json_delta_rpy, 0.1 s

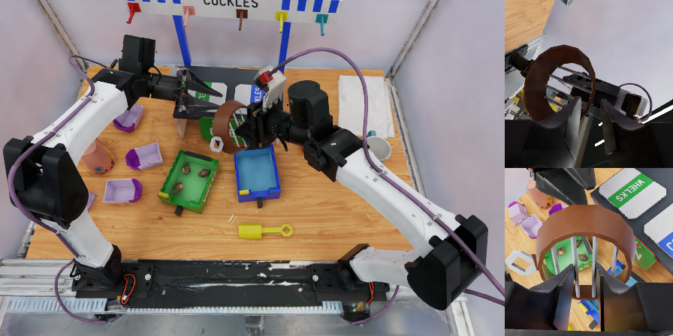R 298 -26 266, 53 78 -34, 75 -62 -23, 25. L 356 38 288, 8 -95 -31, 55 -22 80, 25. Camera -112 -39 855, 46 -1 -89, 0 -100 2

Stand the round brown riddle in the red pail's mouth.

{"right": {"position": {"x": -0.1, "y": 0.4, "z": 0.1}, "grip": 0.13}, "left": {"grip": 0.29}}
